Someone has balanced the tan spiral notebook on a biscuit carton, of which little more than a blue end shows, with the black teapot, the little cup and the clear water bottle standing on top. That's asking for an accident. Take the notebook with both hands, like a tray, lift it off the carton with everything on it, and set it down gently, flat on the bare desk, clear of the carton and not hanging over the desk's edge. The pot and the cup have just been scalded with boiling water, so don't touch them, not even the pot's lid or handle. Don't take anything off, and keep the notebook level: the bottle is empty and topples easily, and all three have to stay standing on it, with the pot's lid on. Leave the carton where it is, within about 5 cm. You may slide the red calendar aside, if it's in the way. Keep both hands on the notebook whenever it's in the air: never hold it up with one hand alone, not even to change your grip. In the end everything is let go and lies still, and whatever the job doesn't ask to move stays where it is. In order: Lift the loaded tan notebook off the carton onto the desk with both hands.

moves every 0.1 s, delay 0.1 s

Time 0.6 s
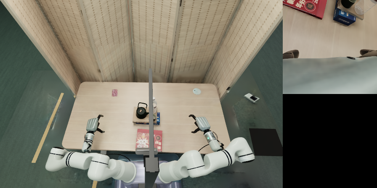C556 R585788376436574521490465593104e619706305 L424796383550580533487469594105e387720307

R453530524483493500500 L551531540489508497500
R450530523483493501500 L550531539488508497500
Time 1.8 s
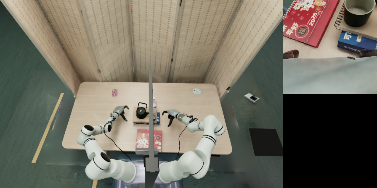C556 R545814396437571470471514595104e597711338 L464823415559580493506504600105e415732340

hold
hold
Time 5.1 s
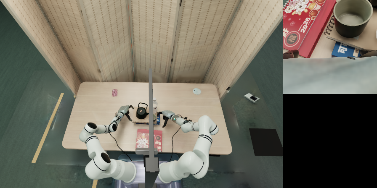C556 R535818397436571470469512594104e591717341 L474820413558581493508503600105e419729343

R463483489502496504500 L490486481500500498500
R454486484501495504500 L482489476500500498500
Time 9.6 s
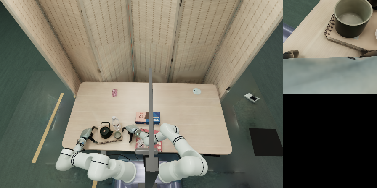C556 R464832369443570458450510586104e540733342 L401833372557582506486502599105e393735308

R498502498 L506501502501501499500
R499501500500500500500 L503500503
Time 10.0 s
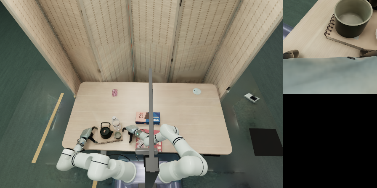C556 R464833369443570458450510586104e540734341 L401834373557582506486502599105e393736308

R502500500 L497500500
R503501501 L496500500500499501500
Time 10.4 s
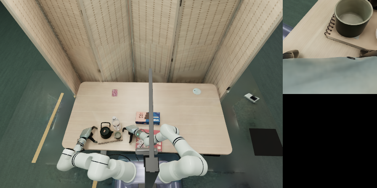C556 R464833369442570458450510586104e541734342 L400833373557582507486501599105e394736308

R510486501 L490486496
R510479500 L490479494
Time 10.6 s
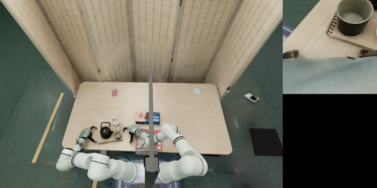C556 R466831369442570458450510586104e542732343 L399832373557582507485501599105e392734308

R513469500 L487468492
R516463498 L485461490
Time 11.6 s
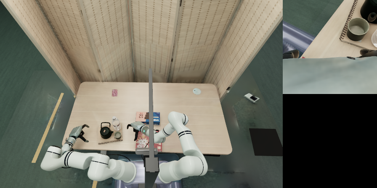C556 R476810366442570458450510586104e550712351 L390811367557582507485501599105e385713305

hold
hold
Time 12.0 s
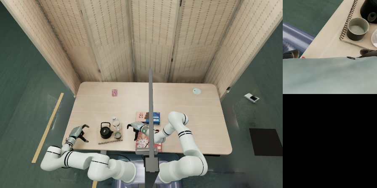C556 R476810366442570458450510586104e550712351 L390811367557582507485501599105e385713305

hold
hold
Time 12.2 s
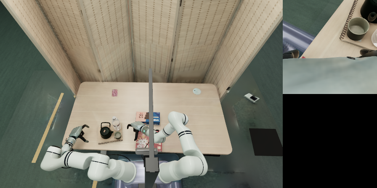C556 R476810366442570458450510586104e551712351 L390811367557582507485501599105e385713304

hold
hold
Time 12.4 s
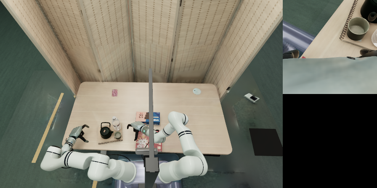C556 R476810366442570458450510586104e551712351 L390811367557582507485501599105e385713304

hold
hold
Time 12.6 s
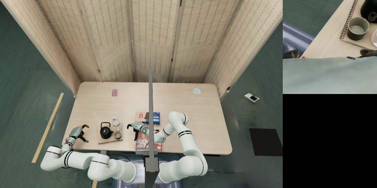C556 R476810366442570458450510586104e551712351 L390811367557582507485501599105e385713304

done
